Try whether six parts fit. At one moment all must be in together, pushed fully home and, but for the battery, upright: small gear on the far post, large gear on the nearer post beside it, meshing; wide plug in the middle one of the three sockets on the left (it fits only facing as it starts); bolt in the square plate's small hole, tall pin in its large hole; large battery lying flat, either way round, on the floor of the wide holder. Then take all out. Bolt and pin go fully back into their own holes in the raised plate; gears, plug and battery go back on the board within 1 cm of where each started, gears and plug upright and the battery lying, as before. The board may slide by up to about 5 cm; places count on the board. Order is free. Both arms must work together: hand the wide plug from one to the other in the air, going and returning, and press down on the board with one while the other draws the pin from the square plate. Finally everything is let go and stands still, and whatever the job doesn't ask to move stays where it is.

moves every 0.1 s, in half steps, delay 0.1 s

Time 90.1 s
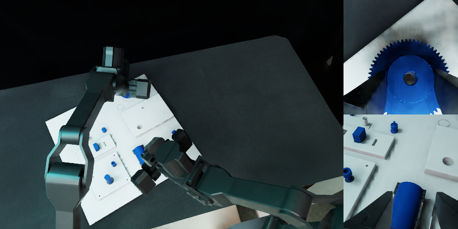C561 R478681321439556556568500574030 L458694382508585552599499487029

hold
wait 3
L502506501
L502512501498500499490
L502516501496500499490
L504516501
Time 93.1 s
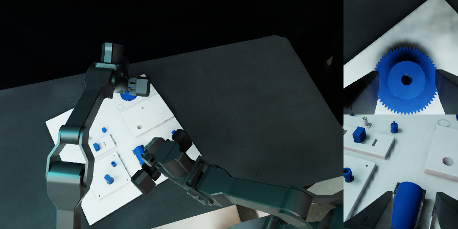C561 R478681321439556556568500574030 L458692382508586550599498487040

hold
L485502495498496499500
L446502484497490501500
L400502466496482501500
L370504448495476503500
L370506435493474502500
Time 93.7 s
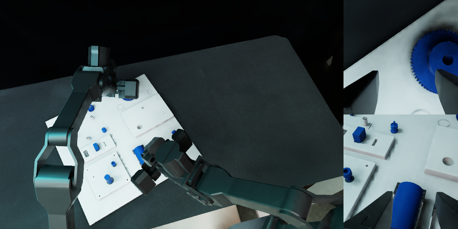C561 R478681321439556556568500574030 L446692378504587549600498496040

L393506436496478501500
L433504454497486501500
L474502478498494499500
L497500497
hold
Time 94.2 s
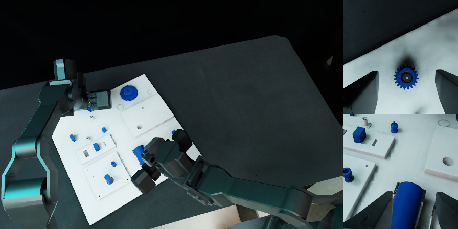C561 R478681321439556556568500574030 L427693367497589546600499509040

hold
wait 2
L500510500502500501491
L502520501501500503491
L502522501
L500520500500500500505
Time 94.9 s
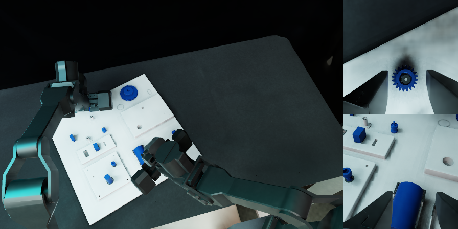C561 R478681321439556556568500574030 L427695367497588547600499509030

L496520499
L498514499
L500508500
L500504500
hold
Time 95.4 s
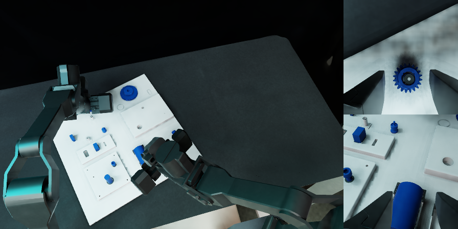C561 R478681321439556556568500574030 L427698367496588547600499509031

L501504498
L500502500500500500468
L500502500500500500468
L500502500500500500482
L500500500500500500488
